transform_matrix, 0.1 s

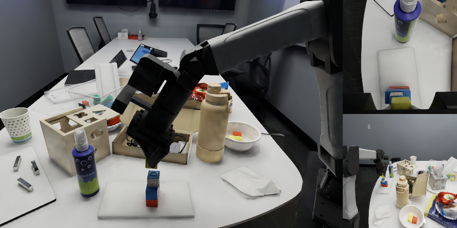R 376 234 132, 41 25 -88, 53 -85 1, 27. Camera 111 554 458, 51 -74 -44, -82 -58 3
matrix: 0.744 0.526 0.412 0.376 0.465 -0.850 0.247 0.234 0.480 0.008 -0.877 0.132; gripper: 0.027

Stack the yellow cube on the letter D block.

matrix: 0.745 0.527 0.409 0.372 0.463 -0.850 0.251 0.237 0.480 0.002 -0.877 0.134; gripper: 0.020
